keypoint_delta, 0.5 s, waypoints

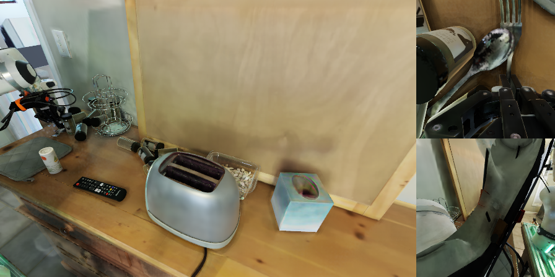R -675 531 825, 19 98 9, -96 20 -19, 6. Camera 548, 3 57 82, 100 -5 0

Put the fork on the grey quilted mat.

R471494514493502497504500499
